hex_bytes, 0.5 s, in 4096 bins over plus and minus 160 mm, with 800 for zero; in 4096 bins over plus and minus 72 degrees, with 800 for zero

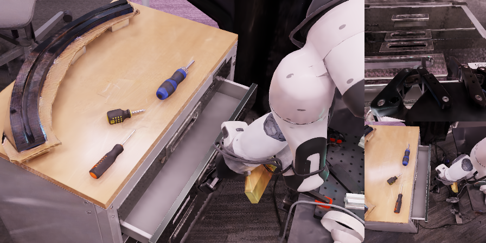R 65 990 731, -42 88 24, -51 -1 -86, 44. Camera 827, 0 72 69, 100 0 0

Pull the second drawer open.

59D80350980187C8027AC
